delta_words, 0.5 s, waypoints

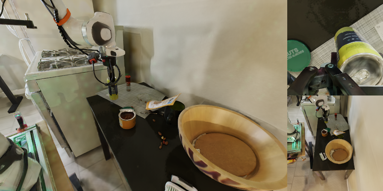R -180 308 617, 0 100 -1, -34 1 94, 58. Camera 447, 2 53 85, 100 -4 0

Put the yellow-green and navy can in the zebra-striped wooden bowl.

R right 35 up 140 near 26 cw 5 tipright 2 close 41
